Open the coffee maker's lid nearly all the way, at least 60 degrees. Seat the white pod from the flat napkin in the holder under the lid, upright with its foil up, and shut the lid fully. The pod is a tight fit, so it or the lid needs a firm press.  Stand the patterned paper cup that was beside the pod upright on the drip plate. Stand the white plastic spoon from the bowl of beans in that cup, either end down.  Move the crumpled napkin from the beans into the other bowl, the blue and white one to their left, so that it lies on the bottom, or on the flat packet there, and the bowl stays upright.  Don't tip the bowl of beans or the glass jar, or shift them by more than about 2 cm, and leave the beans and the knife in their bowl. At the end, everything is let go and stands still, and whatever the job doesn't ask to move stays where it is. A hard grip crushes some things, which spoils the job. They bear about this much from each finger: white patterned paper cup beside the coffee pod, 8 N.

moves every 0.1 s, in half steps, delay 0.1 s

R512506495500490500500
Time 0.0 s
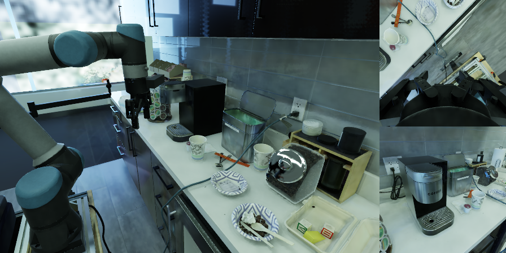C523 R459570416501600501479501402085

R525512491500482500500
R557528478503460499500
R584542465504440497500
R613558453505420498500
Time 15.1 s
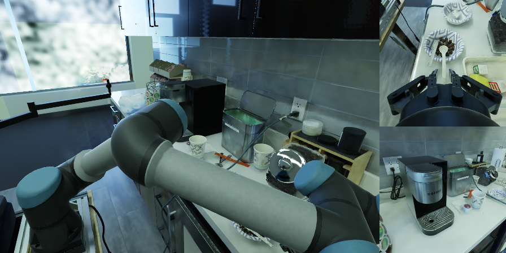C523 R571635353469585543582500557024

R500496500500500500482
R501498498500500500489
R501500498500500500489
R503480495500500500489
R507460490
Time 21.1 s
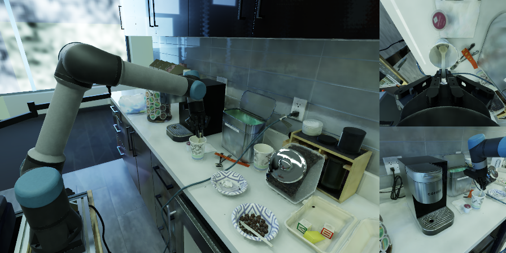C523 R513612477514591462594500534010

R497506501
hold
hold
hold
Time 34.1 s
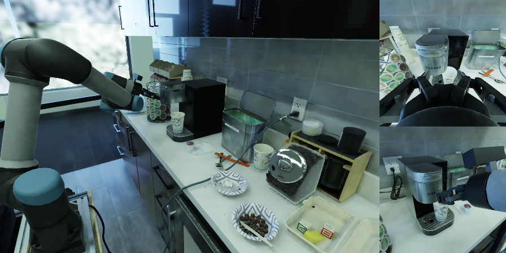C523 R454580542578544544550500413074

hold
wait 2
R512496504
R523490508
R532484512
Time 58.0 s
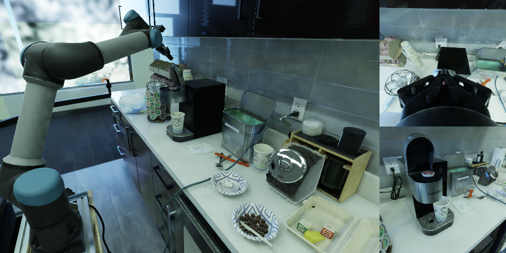C523 R474529564560569541557500418001

R578544545
R566558539
R544562528
R525560517
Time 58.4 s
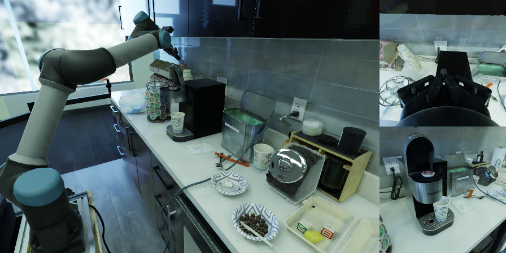C523 R484531569560569541557500418001

R501550503
R480540492
R459534479
R441528469496500503499
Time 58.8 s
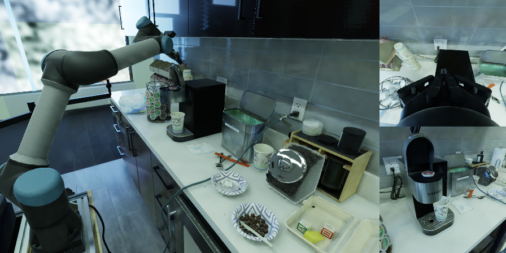C523 R485536570560569541557500418001

R426532461
R415536456495500504499
R412550452495500504499
R410562451496500507499
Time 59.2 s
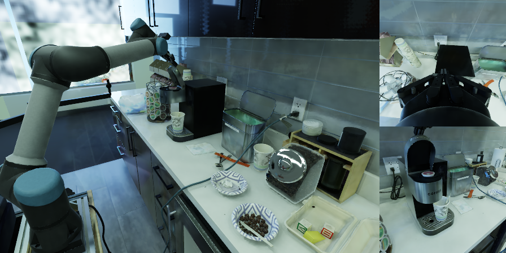C523 R478539566559570540556500417001

R416574454496500507499
R418586457496500507499
R433586465495500504499
R443582470495498504499
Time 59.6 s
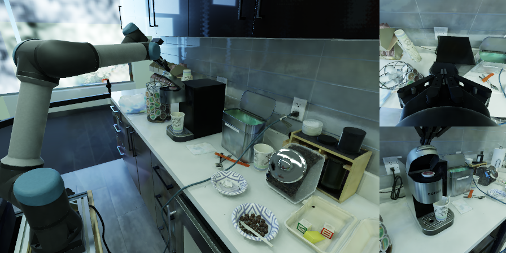C523 R467547560557572539556500417001

R457574478
R468566483
R476554490498500504499
R481546493
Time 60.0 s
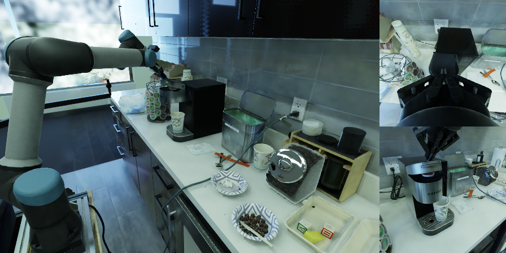C523 R462555556556573538557500418001

R487538495
R488534496
R490532497
R490530497
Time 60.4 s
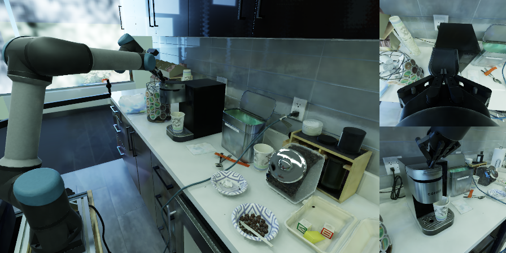C523 R461559556556574538556500417001

R491524500
R493518501
R493514501
R493514501
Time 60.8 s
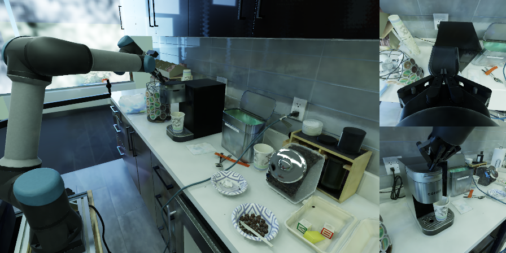C523 R460561555556574538556500417001

R495514502
R495514502
R495514502
R495514502
R495514502
R495514502
R495514502
R495514502
R495514502
R489496499
R484476496
R473462474497498501540
R461450453498498499540
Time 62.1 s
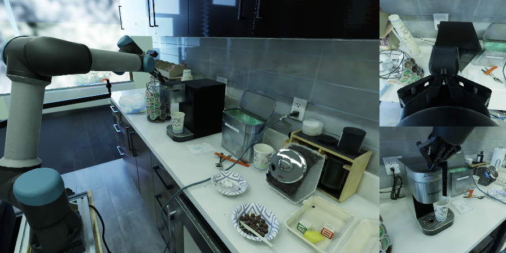C523 R460561555556574538556500417001

R448462410502498496540
R435480374503500495540
R433496361504500493540
R432508358504500493540
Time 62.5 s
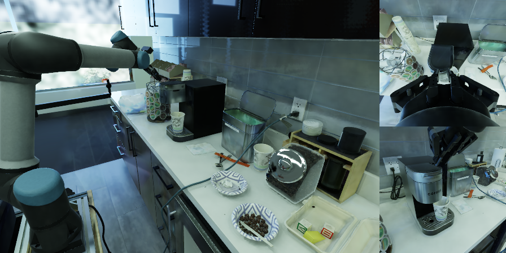C523 R455556548556574538557500418023

R445510381503500495540
R455510404503500495540
R471508435502500496540
R482504461501500498529
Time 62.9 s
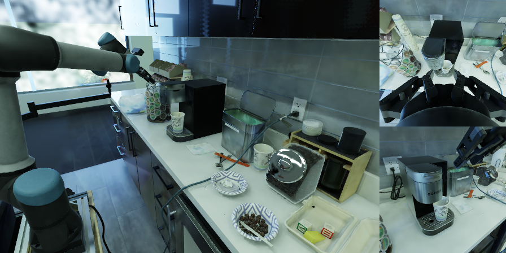C523 R447556531558572539557500418063

R491502479501500498515
R494502490501500498506
R497502496
hold
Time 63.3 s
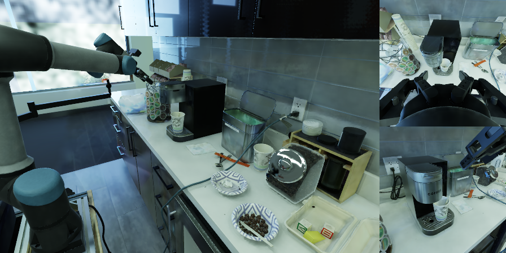C523 R445557528558571539557500417085

hold
hold
hold
hold
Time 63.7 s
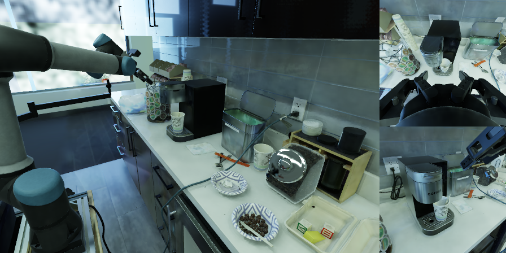C523 R445557527559571540556499417085

hold
hold
hold
hold
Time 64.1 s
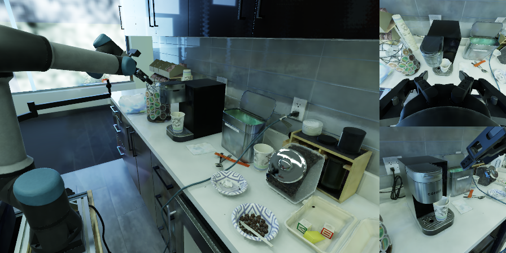C523 R445557527559571540557499418085

hold
hold
hold
hold
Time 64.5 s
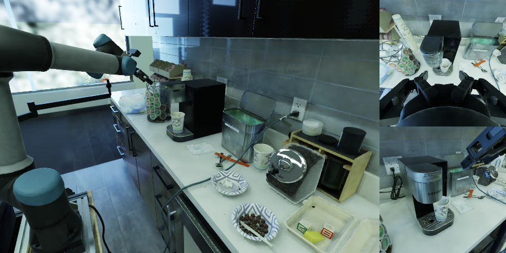C523 R445557527559571540557499418085

hold
hold
hold
hold
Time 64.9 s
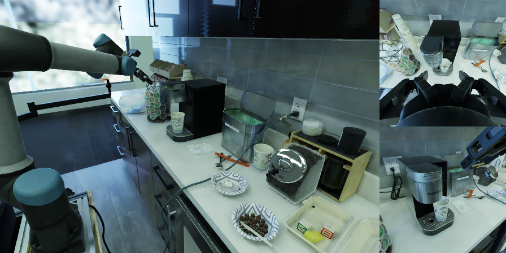C523 R445557527559571540557499418085

done
